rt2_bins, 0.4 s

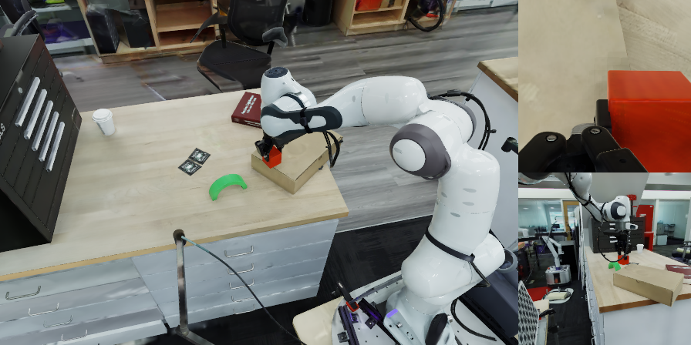R 605 201 153, 0 -1 -100, -22 98 -1, 52. Camera -189 577 1057, 61 -25 -75, -38 -93 0

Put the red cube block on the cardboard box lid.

0 132 91 110 127 128 133 219
